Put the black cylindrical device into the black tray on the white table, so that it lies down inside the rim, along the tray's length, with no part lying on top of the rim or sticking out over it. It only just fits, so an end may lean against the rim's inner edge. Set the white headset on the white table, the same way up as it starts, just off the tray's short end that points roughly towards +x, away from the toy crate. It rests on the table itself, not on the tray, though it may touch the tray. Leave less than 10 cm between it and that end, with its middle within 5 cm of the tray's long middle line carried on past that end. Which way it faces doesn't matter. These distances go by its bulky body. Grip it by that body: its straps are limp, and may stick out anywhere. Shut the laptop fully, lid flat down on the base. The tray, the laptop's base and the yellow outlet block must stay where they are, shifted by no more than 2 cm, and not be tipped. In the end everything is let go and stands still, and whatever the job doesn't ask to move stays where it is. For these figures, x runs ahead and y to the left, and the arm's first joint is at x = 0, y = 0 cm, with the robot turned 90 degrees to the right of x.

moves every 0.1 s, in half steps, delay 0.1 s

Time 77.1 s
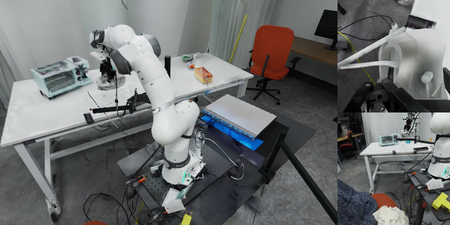C536 R394656547472595484431492572070e465574451

R463588542504510497490
R464590540504510497490
R463590537504512497490
R466592532504510497490
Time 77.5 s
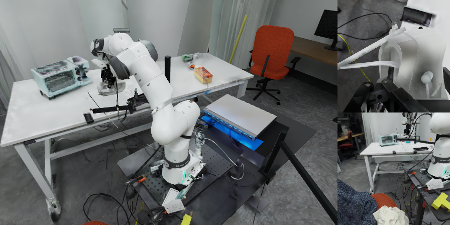C536 R391668552472595484432492573070e462581456

R468594528504510497490
R470594523504510497490
R473596518504508497490
R477592511503506499490
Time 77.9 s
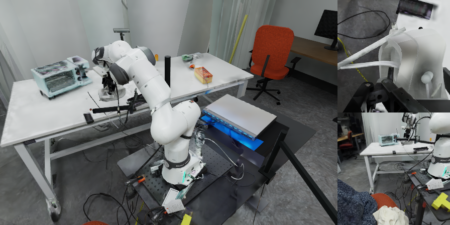C536 R389684555471595485435492575070e460590460

R480584508503504499490
R481566506
R482552504
R482542504
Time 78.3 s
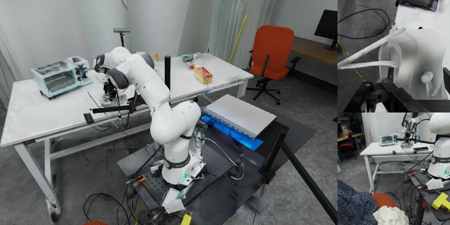C536 R389696556472595485436493577070e458595462

R482536504
R483532503
R483528503
R484526501
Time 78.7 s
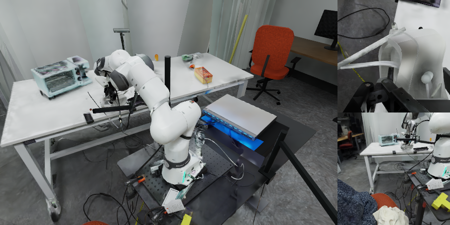C536 R389701556471595485436493577070e458598463

R484524501
R486524502
R486524502
R486518502
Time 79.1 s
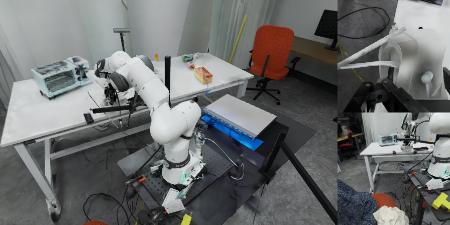C536 R389703556471595485436493577070e457600464

R486512502
R484508501
R485504499
R487504498
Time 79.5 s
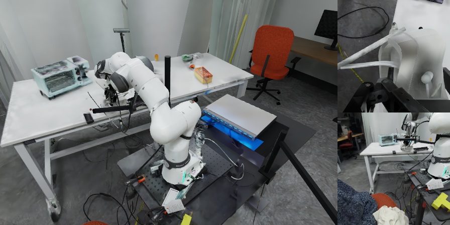C536 R388704556471595486436492577070e457600464

R494504499
R498504499
hold
hold
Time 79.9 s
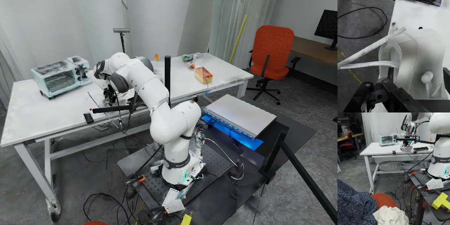C536 R386705556470595487436491576070e457601464

hold
hold
R504500500
R504500500
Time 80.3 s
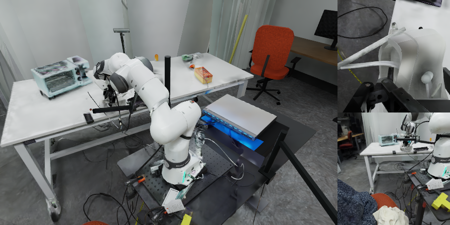C536 R386705556471595487436491576070e457601464

R504500500
hold
hold
hold
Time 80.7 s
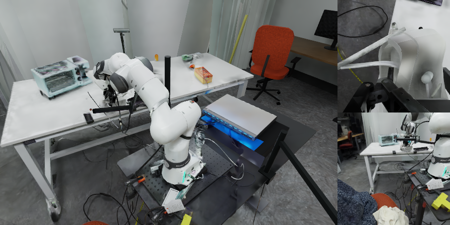C536 R387705556471595487436491576070e457601464

hold
hold
R501500498500502500518
R501500498500502500518
R501500498500502500518
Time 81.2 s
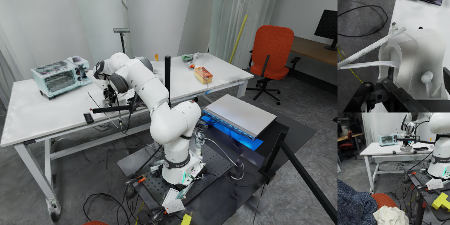C536 R387705556471595488436491576075e457601464

R502502496500502500512
R503504495
R503506495
R504506493
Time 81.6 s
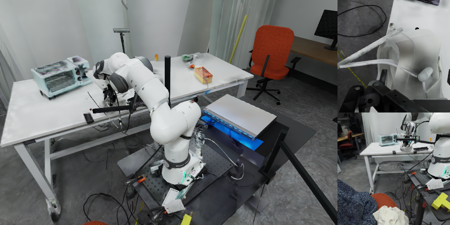C536 R386704557471595488436490577087e456601464

R503506495
R503504495
hold
hold
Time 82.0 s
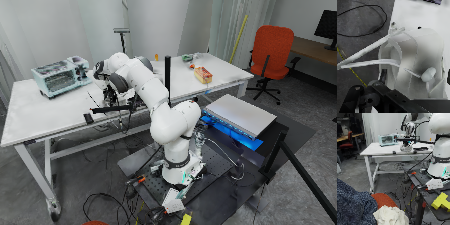C536 R387705556472595488437491577087e456601463

hold
R502482501
R507470504
R515446506
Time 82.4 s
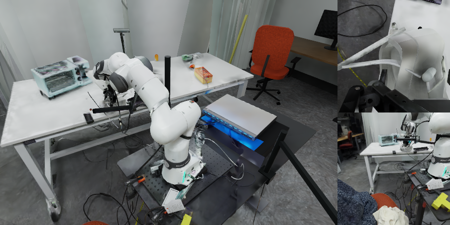C536 R387704556472595488437491577087e457600463

R525426508
R534406508
R542390506
R547382504495498497500
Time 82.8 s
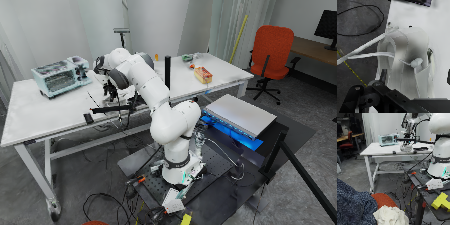C536 R389692559471595490437488577087e459593462

R552378504495498497500
R556378504495498497500
R559380503495498497500
R560382501495498497500
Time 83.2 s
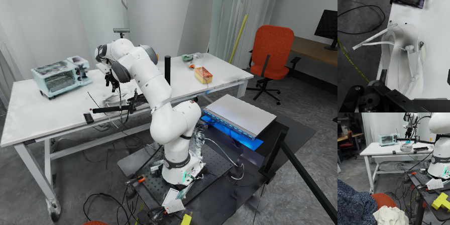C536 R395675561471595490437489577087e463585460

R563382501495500497500
R562382502
R560382501
R542420501
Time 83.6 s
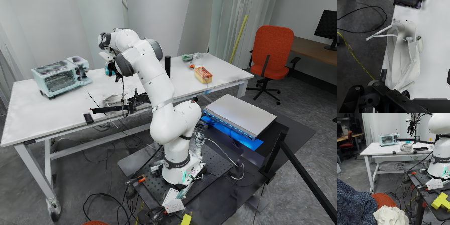C536 R404656562471595489437489577087e468578458

R524456501
R511488501
R505506503
R503508504
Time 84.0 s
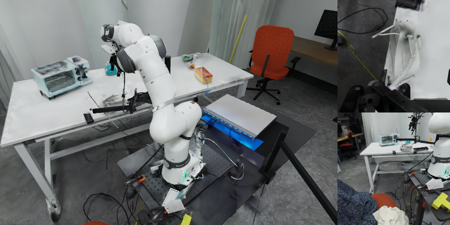C536 R408647561470595489437490577087e471574457

R501506507
R498502508
R497500510
R498498508
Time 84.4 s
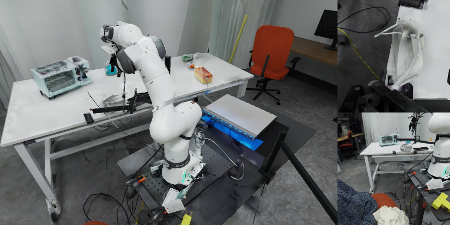C536 R408648561472595488437491577087e471575458

R500498504
hold
hold
hold
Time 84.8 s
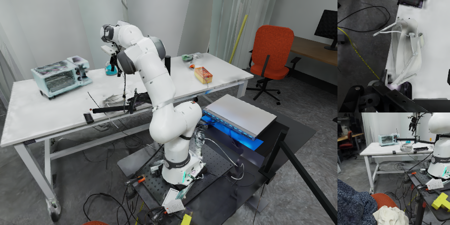C536 R408648562472595488436491577087e471576459

hold
hold
hold
hold
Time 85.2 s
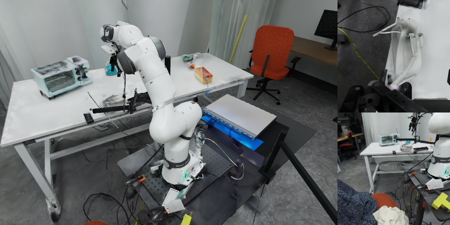C536 R408648562472595488436491577087e471576459

hold
hold
hold
hold
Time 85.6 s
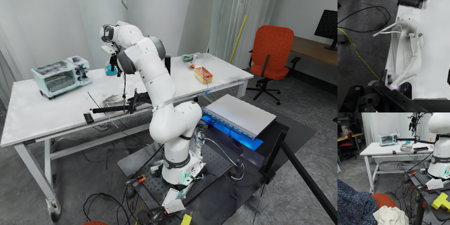C536 R408648562472595488436491577087e471576459

hold
hold
hold
hold
